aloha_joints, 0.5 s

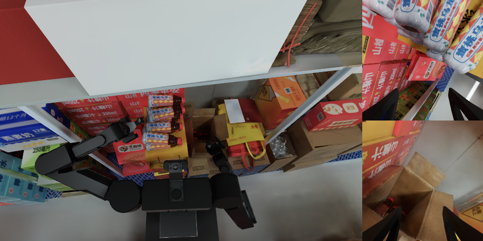R joints 15 22 4 -117 10 12 22, 371 -220 497, 94 19 -29, 32 -79 51, 54. L joints 94 -66 -66 136 86 4 -89, 323 217 796, 50 -15 -85, -80 -45 -39, 66. Camera -108 -29 1699, 46 0 -89, -4 -100 -2
[1.639, -1.147, -1.154, 2.366, 1.494, 0.078, -1.558, 0.66, 0.270, 0.378, 0.069, -2.040, 0.177, 0.207, 0.391, 0.54]

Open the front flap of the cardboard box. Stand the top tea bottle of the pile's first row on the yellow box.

[1.821, -0.739, -1.475, 2.247, 1.694, -0.062, -1.547, 0.67, 0.421, 0.588, 0.176, -2.058, 0.605, 0.219, 0.156, 0.55]
